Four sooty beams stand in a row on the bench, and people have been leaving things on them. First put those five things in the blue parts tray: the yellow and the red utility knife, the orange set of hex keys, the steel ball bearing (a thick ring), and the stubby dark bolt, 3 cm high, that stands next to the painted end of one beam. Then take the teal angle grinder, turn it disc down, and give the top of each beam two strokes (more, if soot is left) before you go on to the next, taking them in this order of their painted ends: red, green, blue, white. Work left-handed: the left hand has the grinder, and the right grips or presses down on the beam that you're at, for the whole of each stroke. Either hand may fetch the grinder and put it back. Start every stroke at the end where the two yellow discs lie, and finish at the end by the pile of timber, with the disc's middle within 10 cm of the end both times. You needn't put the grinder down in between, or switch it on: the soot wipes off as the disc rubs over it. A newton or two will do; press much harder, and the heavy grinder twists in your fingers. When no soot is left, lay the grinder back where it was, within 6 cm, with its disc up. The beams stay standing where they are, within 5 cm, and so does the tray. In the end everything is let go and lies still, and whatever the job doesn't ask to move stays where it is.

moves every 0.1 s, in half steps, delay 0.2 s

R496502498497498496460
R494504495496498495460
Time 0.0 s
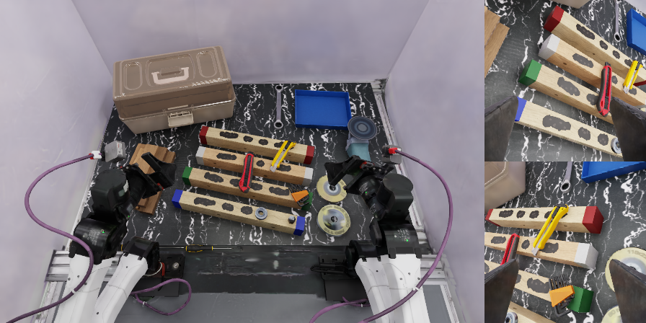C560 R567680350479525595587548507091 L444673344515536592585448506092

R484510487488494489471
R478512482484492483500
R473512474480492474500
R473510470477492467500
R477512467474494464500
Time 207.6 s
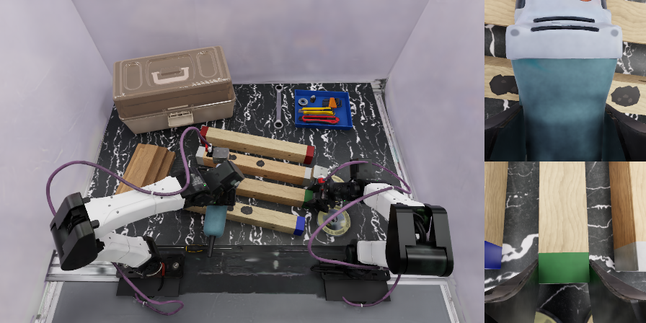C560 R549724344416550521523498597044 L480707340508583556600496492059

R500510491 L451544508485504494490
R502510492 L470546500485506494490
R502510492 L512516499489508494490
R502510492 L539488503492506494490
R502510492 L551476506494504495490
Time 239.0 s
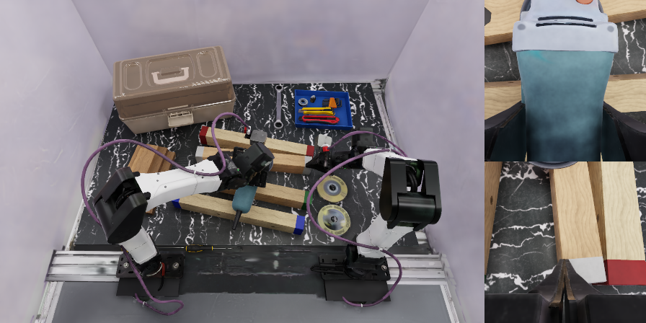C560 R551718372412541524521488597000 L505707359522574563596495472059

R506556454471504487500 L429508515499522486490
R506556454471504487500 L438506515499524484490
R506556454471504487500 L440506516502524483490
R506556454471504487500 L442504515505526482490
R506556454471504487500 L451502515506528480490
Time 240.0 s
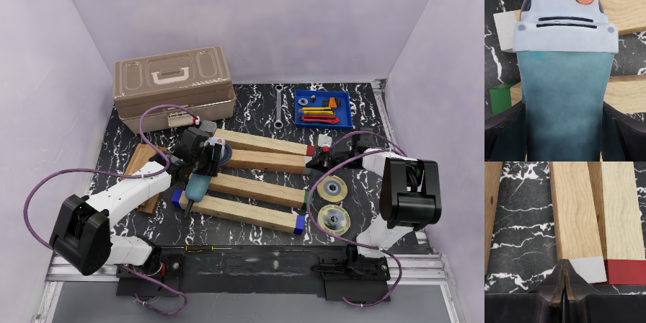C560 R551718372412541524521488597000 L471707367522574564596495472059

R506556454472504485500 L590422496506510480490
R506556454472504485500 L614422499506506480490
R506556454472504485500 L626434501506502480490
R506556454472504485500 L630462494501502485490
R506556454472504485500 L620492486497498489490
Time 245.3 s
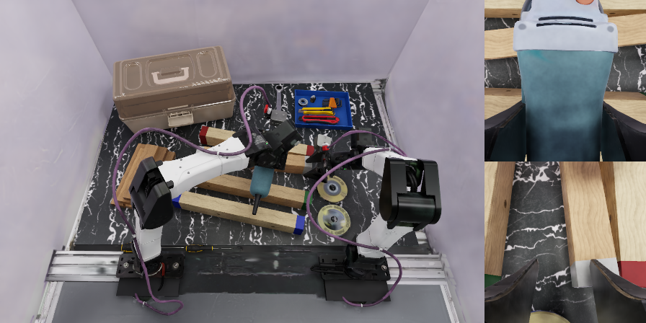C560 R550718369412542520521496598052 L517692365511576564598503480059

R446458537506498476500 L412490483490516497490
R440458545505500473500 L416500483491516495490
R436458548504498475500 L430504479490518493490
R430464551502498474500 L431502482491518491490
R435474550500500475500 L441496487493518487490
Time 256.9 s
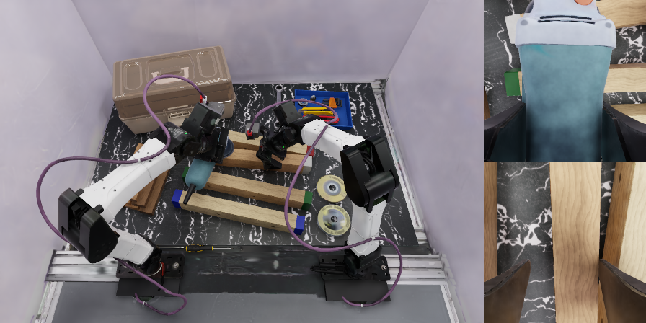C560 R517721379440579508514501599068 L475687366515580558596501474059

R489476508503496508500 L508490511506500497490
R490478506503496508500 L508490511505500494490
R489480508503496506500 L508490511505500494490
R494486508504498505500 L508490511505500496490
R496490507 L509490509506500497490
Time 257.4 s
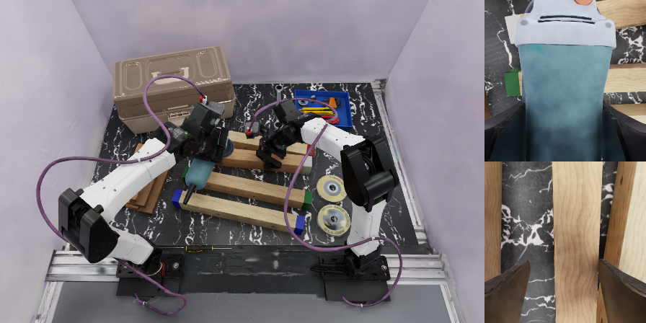C560 R516719378439579506512503599068 L475687366515580558596501474059

R500496509 L509490509506500497490
R502496513505502498500 L508490511505500496490
R502498513505502498500 L508490511505500496490
R502498513505502498500 L508490511506500497490
R502498510 L508490511506500497490
R502498510 L508490511505500496490
R502498510 L508490511505498496490
R502498510 L508490511505500496490
R503498508 L508490511506500497490
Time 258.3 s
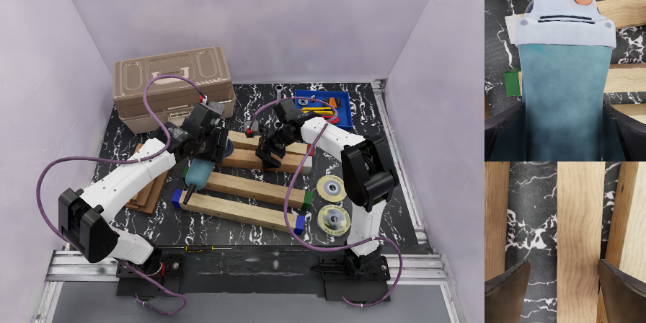C560 R515718378437577504511503599068 L475687366515580558596501474059

R502498505 L508490511506500497490
L508490511506500497490
L506490510505500496490
L506490510505500496490
L508490511505500496490
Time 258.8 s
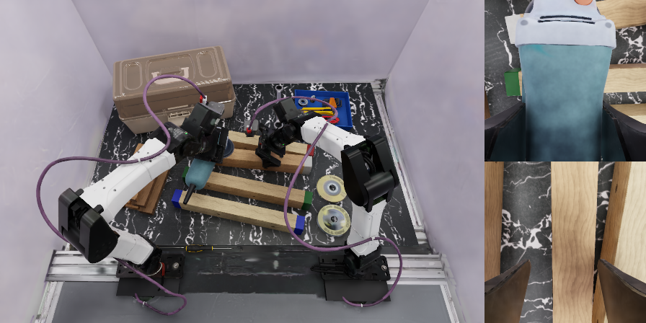C560 R515718379437578506512502599068 L475687366515580558596501474059

R500504504 L509490509505500496490
R499506511502500501500 L509490509505500496490
R497516510 L508492511505500496490
R498526508 L506494510505500496490
R501536503 L507496508
R502542496 L508496506
R504544493 L507496508
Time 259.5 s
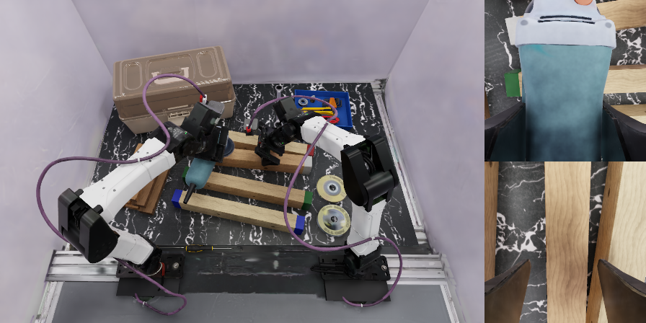C560 R514718381437577508511499599068 L476687366516579559596500474059

R507548486494500499500 L507496508
R509552478490500497500 L507496508
R511552474488500496500 L507496508
R511542474488500496500 L507496508
R509534473490500497500 L507496508
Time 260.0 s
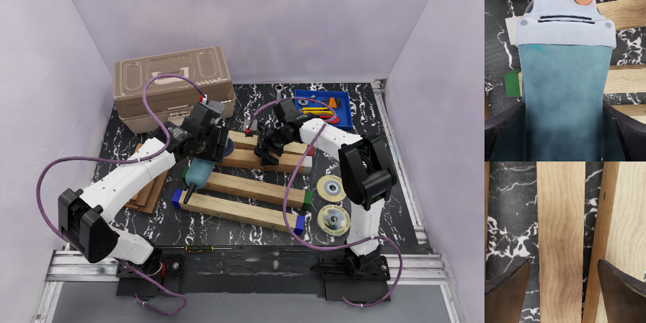C560 R514720382436576510511497599068 L476687366516579559596500474059

R509532475490500497500 L508496506
R510530476490500497500 L507496508
R508526480490500497500 L507496508
R508526480490500497500 L507496508
R509526478490500497500 L507496508
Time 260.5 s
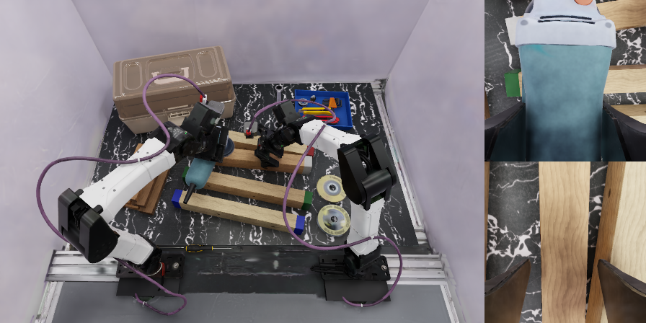C560 R514721382436576509511498599068 L476687366516579559596500474059

R508524480490500497500 L507496508
R506520485492500498500 L507496508
R502510492 L507496508
R501506494 L507496508
R500504496 L507496508
R500502496 L507496508
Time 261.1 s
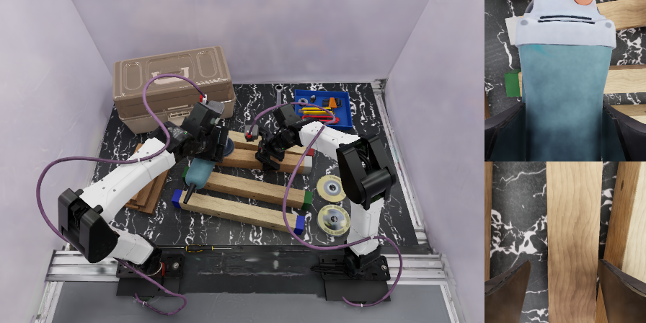C560 R515724380437577507511500599068 L476687366516579559596500474059

L507496508
L507496508
L507494508
L507496508
R499500497500500500460 L507496508
R499500497500500500460 L507494508
R499500497500500500460 L507496508
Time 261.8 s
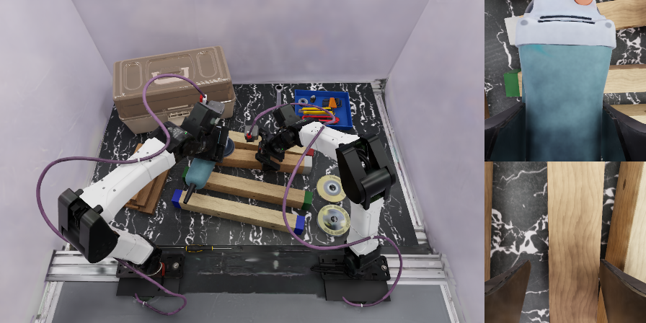C560 R515725379437578507511501599063 L476687366516579559596500474059

R501500494498498499460 L507496508
R501500494498498499460 L507494508
R501500494498498499460 L507494508
R499500493 L507494508
R500500491498502499490 L507496508
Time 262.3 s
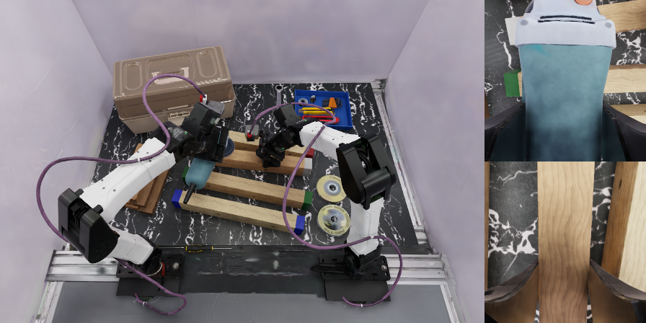C560 R516725380437577507512500599044 L476687366516579559596500474059

R500500487 L507494508
R499500484498506499490 L507494508
R500498479498508499490 L507494508506500497490
R500498475498512499490 L507494508506500497490
R500498470496514498490 L506494510506500497490
R501498469495516497490 L505490512506500497490
R501498469493516496490 L507486513506500497490
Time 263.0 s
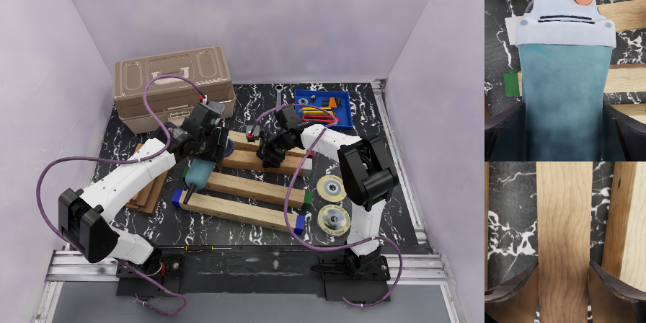C560 R515724380436576510514498599044 L476688366516580558596500474059

R500498470494516495490 L508486511507500495490
R501498473494514495490 L508486511507500495490
R500496478496512495490 L507486513507500495490
R502496483497508494490 L508486511507500495490
R501496485497506494490 L508488511506500497490
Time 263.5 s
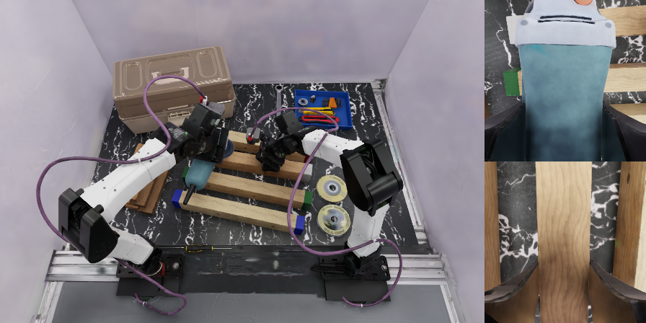C560 R515725376436576513520500598044 L475688366516580558596500474059

R503496486496506495490 L508488511506500497490
R503496486496506495490 L508488511506500497490
R502496488497506496490 L507488513506500497490
R503496490499504497490 L507488513507498495490
R502496492 L507488513506498497490
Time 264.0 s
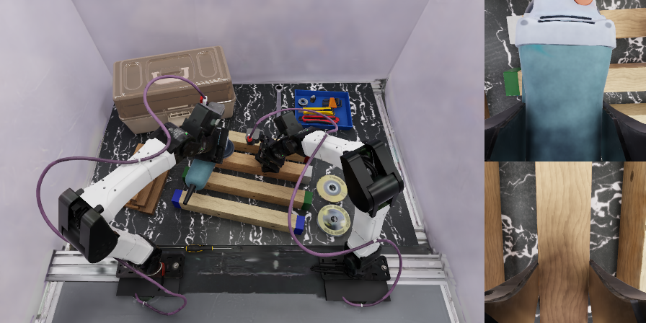C560 R515725376437576513521500598044 L475688366516580558596500474059

R502496496 L508488511506500497490
R503496499 L508488511506500497490
R502496501 L507488513506498497490
R502496501 L507488513506498497490
R502496501 L507488513506498497490
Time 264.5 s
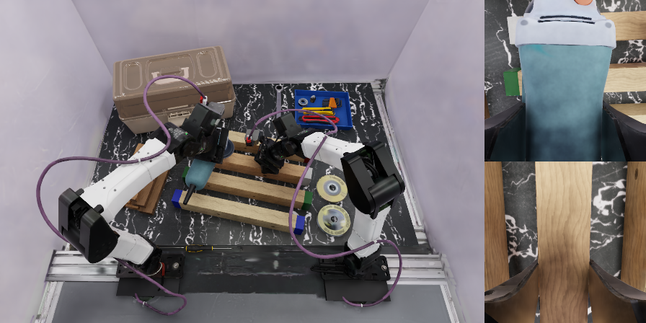C560 R515725374438577514523501597044 L475688366516580558596500474059

R502496501 L507488513506498497490
R502496501 L507488513506500497490
R501496503 L508488511505500494490
R501496503 L508488511505500494490
R500496504 L508488511505500494490
R500496504 L511488510505500494490
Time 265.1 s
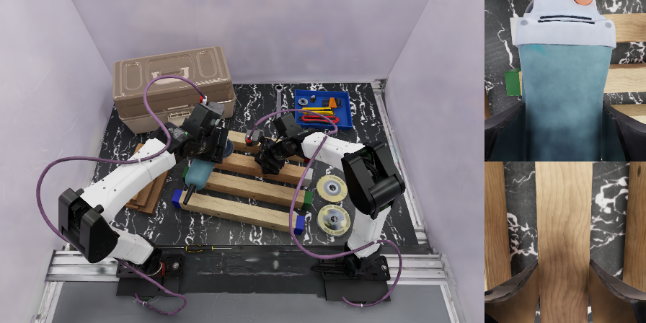C560 R515725374438578514523501597044 L475688366515580558597501474059

R500496504502500501535 L511488510505500494490
R500496504502500501535 L511488510505500494490
R500496504502500501533 L509490509505500496490
R492494516507500504500 L509490509505500496490
R491494518507500504500 L509492509505500496490
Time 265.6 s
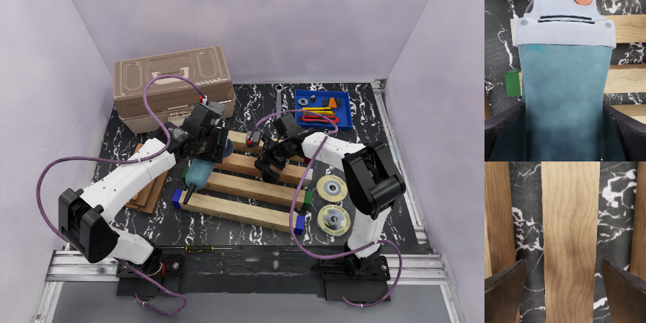C560 R517725372440579511523504597076 L475687366515580559597501474059

R491494518507500504500 L507494508
R491494518507500504500 L508496506
R493484517507500504500 L508496506
R498474512 L508496506
R510450507 L511496506
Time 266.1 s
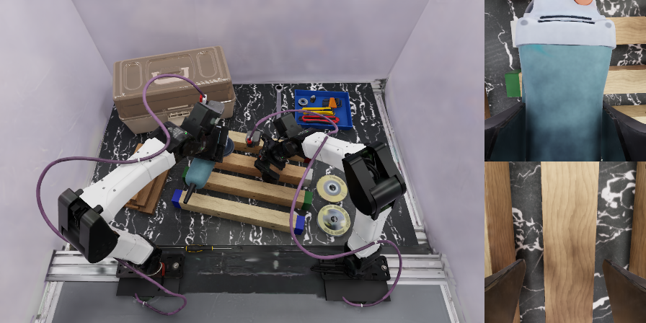C560 R516725372439578512523503597078 L475687366516579559597500474059

R519426503 L518496505
R543418496506500510500 L531496501506500497490
R564426491507498517500 L545496496506500497490
R582458478504496522500 L557496494509500496490
R589496463500492522500 L566496494509498496490
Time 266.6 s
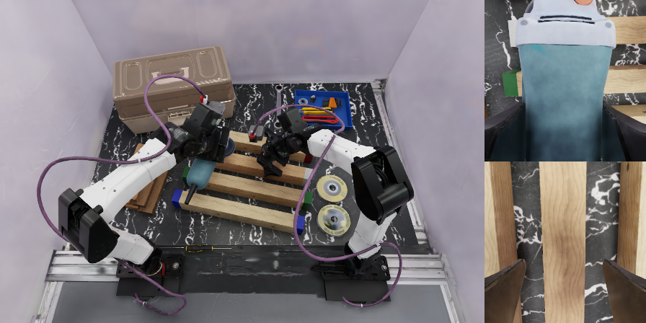C560 R519716374437576516525500597078 L477687366516579559597500474059

R570518458494490520500 L556500500508496497490
R563518461498488521500 L558504506508494497490
R561508466504486527500 L562510508507492499490
R554502470507486526500 L555516511508490502490
R561500471507488529500 L563516508510490503490
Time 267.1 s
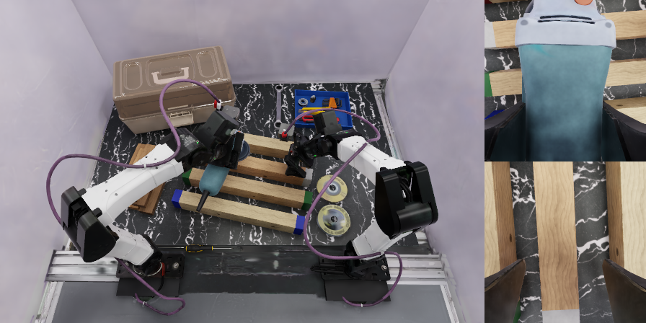C560 R536714370429568519528502596078 L488684360522576561595497470059

R554500470507486529500 L568514504511492501490
R541502465503486524500 L558510510511490501490
R528502465500488521500 L555508511511490501490
R511502465498486517500 L547508513511488501490
R503504465496488516500 L542508515512488504490
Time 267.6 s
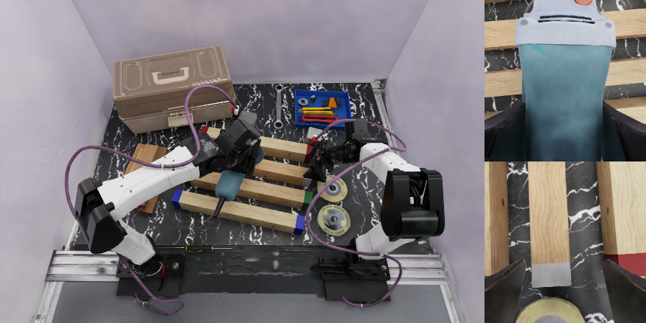C560 R550714369422558523528499596078 L498685357523576561595497469059

R502506470494490515500 L528510519513486505490
R499508472492492511500 L525512518511488506490
R493508474490494511500 L519514519511488506490
R491510475488494510500 L517512520511488508490
R492510477489496508500 L517512520511488508490
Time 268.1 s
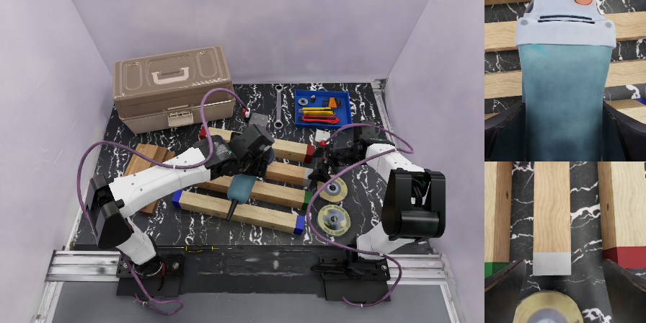C560 R553713368418553522524496597078 L507685355525574562595495469059

R492510477489496508500 L513512518511488508490
R492510480489498508500 L513512518510490507490
R497510485490498506500 L511512517511490508490
R498508490492500503500 L506512519511490508490
R500506496 L500512521511488510490
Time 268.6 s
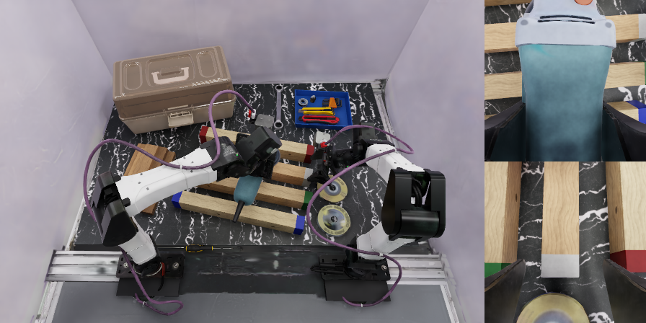C560 R552713366417551520522499598078 L511685354525574563595494469059

L498512521511488510490
L496512525511488510490
L492514523511490510490
L492514523511490510490
L492514520509490509490
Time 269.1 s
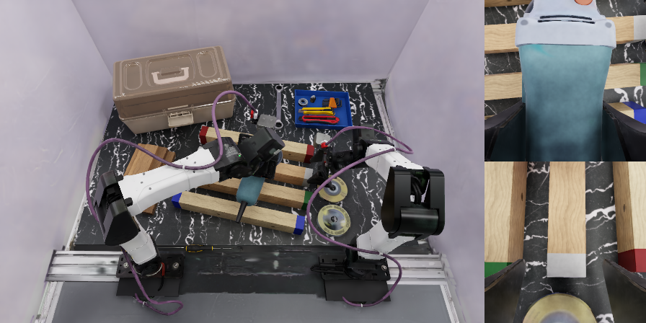C560 R552714364416551518522502598078 L512684354525573564595494470059

L493510517508492506490
L495502513507494504490
L497496510506496501490
L499492506
L500494504
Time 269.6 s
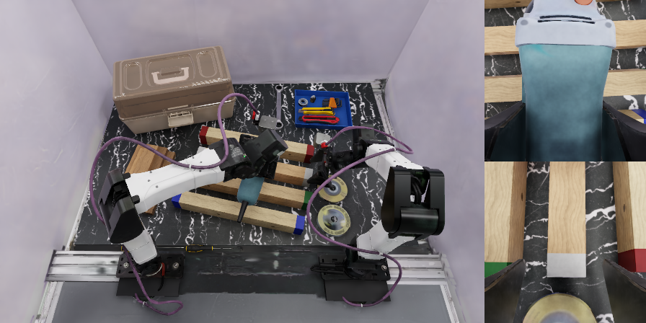C560 R552714364416551518522502598078 L511687356520573565596499472059

L502494501
L504496502
L504496500
L504496500
L504496502
L504496502
L504496502
L504496502
L504496502
L504496502
R501508507504500500500 L530508495
R501518512507502499500 L556522489
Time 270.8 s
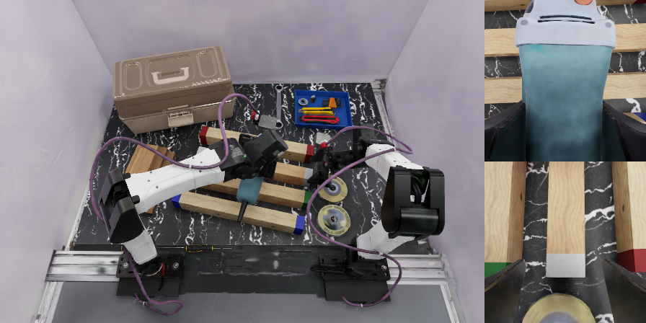C560 R552714365416551518522502597078 L511687356518572567596500474059

R502528517512502499500 L581532484
R501526514507502499500 L577534486
R502528513 L580538486
R500534509 L574534489
R501542503 L576532488
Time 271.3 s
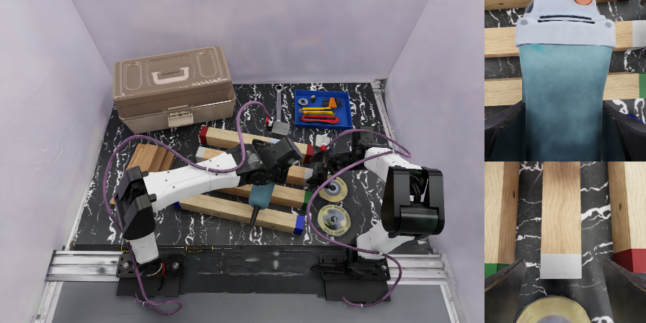C560 R552717366416550521523498597078 L521691353520572567596500472059

R500538500 L558522497501494498490
R503542499498500499500 L548522496503494499490
R501546498496500498500 L539520494
R501536494 L522510498504494502490
R500522491494500499500 L508504502503494504490
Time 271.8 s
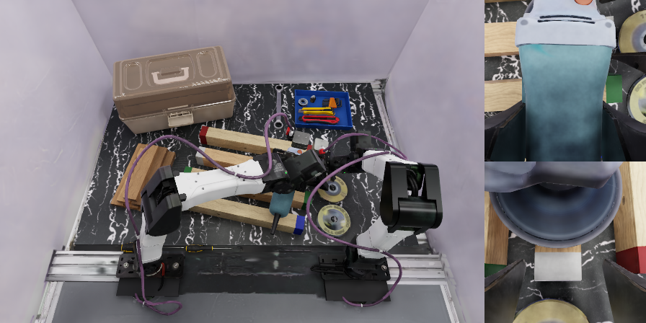C560 R552722366416550521523497597078 L535698351522572566596497471059

R502508496 L493498505504494505490
R501504498 L485494508503494506490
R501504498498500499460 L486494509504494505490
R501504498498500499460 L488494510504494505490
R501504498498500499460 L486506506503496504490
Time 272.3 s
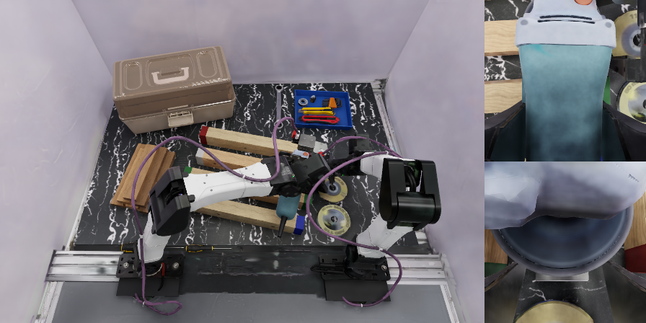C560 R552725365416550520523499597073 L539699350523572566596496472059

R500504500498500499460 L482516504
R502504501498500499460 L478526502501500503490
R502504501498500499460 L475534500
R502506501 L468538497498502504490
R500506500 L459530492495504504490
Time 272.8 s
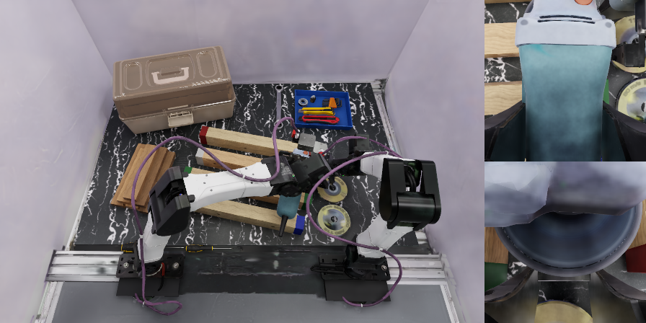C560 R552725365416550520523500597044 L539699350523571567596495472059

R500506500 L458518494494504503490
R502506501 L462506496495506502490
R502506501 L454502498493506501490
R502506501 L445502501493508501490
R500506500 L439500500491510500490
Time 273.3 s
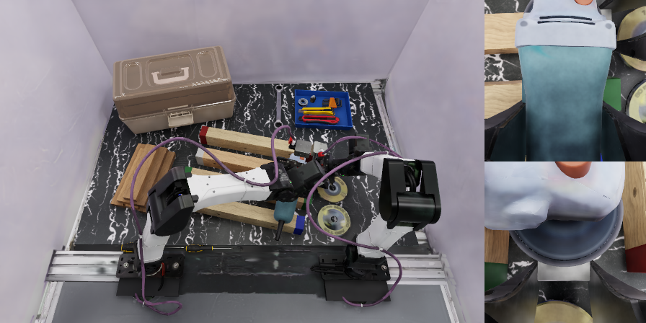C560 R552725365416550520523500597044 L537706350522571567596496472059

R500506500 L436500500491510500490
R502506501 L421500504489510499490
R502506501 L409504506490512497490
R502506501 L404504506491512495490
R502506501 L397508507491514495490
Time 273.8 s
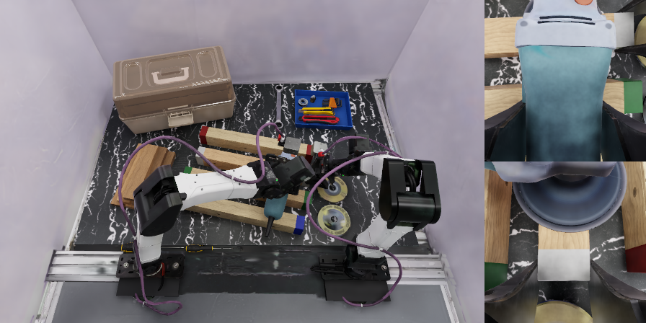C560 R552725365416550520523500597044 L529706353523570567596495472059

R500506500 L401512507491516495490
R500506500 L417512504492518494490
R500506500 L422512502493520492490
R502506501 L427514502492522489490
R502506501 L435514500493524487490
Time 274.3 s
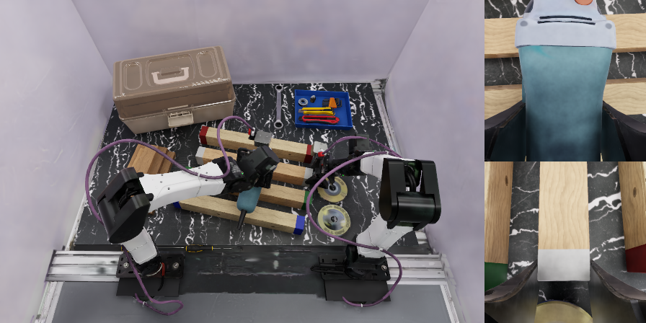C560 R552725365416550520523500597044 L511706358523571567596495473059

R502506501 L431512502493524487490
R502506501 L432512505496526486490
R500506500 L442510503497528485490
R500506500 L445508505498528483490
R502506501 L451506508499530481490
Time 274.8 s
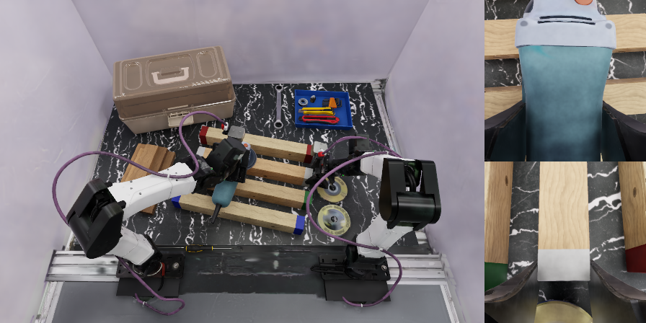C560 R552725365416550520523500597044 L490706363524571567596495472059

R502506501 L462504507500532479490
R502506501 L477506501501530480490
R502506501 L493508496500528482490
R502506501 L529480493502524479490
R500506500 L557450494503520477490
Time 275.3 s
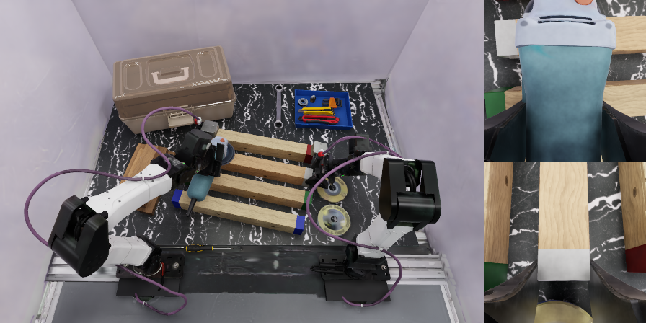C560 R552725365416550520523500597044 L472706368523571567596495473059

R500506500 L572426497506516476490
R502506501 L597420492505514478490
R502506501 L621420489505510478490
R502506501 L634432489502508479490
R502506501 L637460484497506480490
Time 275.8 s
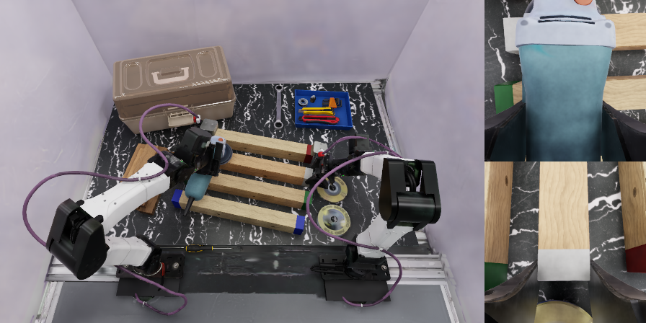C560 R552725365416550520523500597044 L474701366521571567596498473059

R500506500 L628488479491504486490
R500506500 L611508475490500493490
R502506501 L603516471490498497490
R502506501 L602514470492496498490
R502506501 L603506473495496497490
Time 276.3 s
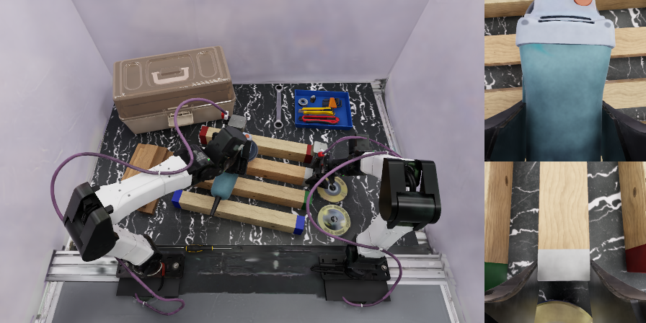C560 R552725365416550520523500597044 L493693363524569568595495471059

R502506501 L603500475498496495490
R500506500 L600500478498494495490
R502506501 L590504479499494497490
R502506501 L559508486497494501490
R502506501 L544516489498494504490
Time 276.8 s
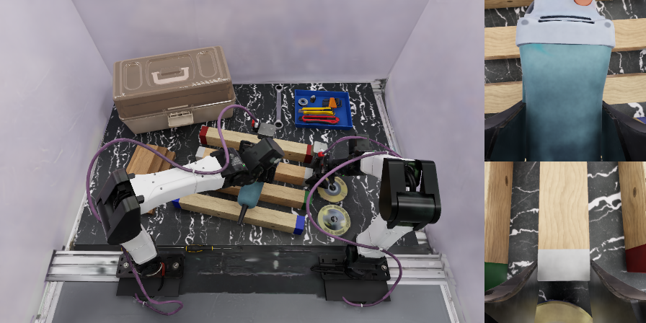C560 R552725365416550520523500597044 L514695356523571567596497471059

R500506500 L528520490497494505490
R500506500 L524520492498494508490
R502506501 L523518494499496506490
R503506499 L521514495
R500506500 L518510491
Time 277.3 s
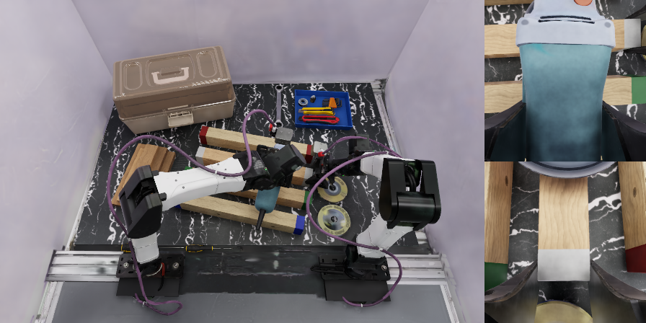C560 R552725365416550520523500597044 L524697354522571567596497473059

R500506500 L515508492
R500506500 L514508494
R502506501 L514508496
R502506501 L509510496501498507490
R500506500 L505510496501498507490
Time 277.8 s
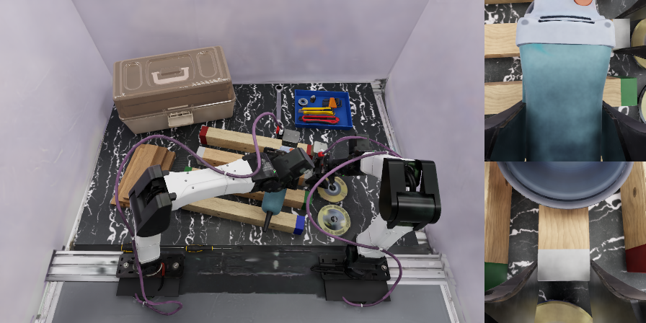C560 R552725365416550520523500597044 L529698353522571567596496473059

R502506501 L497508496501498507490
R502506501 L493506496499498506490
R502506501 L489504499499498506490
R502506501 L491504500502498505490
R502506501 L491504500
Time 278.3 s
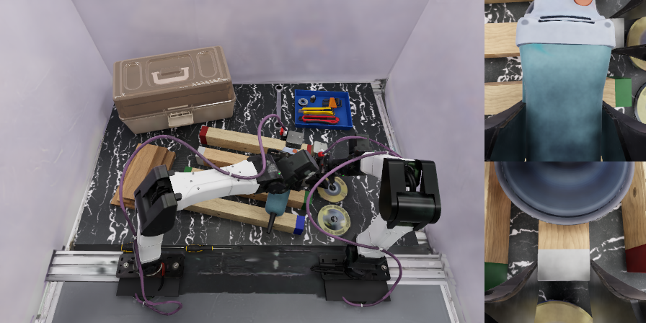C560 R552725365416550520523500597044 L531699352522571567596497473059

R502506501 L493504501
R502506501 L493504501
R502506501 L496504500
R502506501 L496504498
R500506500 L498504499
